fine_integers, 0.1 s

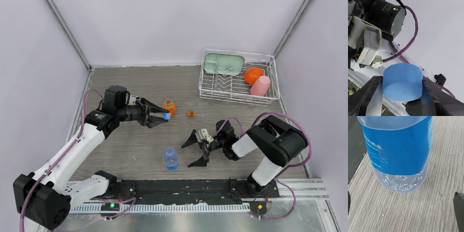R 133 -25 73, -29 95 -10, 96 29 -5, 87. L 231 64 264, 32 -84 -45, 60 -19 78, 31. Camera -115 16 852, 50 2 -87, -1 -100 -2
13292,-2537,7316,-10771,-13836,-9158,8666,23082,6411,26401,18396,8695,-1007,3058

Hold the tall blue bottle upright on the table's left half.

12938,-2358,7523,-10498,-13968,-9208,8684,22516,9739,26367,18838,11991,-1288,2030
